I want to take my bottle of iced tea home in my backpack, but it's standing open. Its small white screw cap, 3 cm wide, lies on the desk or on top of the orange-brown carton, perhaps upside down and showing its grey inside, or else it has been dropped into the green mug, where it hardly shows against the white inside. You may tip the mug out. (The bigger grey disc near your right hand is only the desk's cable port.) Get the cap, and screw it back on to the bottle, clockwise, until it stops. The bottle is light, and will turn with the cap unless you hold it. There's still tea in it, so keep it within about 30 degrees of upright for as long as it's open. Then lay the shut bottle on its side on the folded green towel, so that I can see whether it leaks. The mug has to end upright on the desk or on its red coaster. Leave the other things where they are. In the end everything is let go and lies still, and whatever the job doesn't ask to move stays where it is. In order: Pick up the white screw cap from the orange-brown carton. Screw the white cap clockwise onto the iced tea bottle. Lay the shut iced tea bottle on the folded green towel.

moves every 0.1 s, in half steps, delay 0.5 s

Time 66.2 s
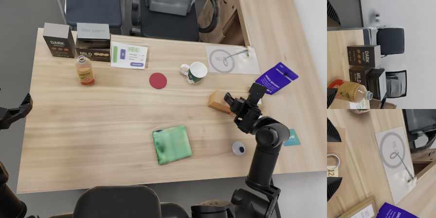C567 R631706345520570568596500472053e617682231 L414682329521527594598499478095e428710212

R502514500
R500510500
R500508500
R498508500
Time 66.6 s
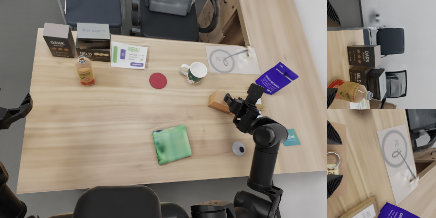C567 R631710346520570568596500472051e619680229 L414682329521527594598499478095e428710212

R498510500
R500510500
R500512498
R498512498
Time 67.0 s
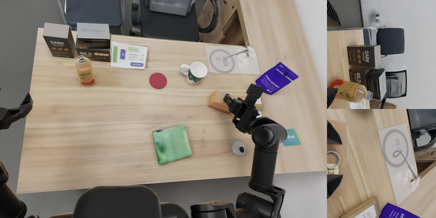C567 R631712346520571568596499472051e620679228 L414682329521527594598499478095e428710212

R496512499
R498510500
R498510500
R498510498
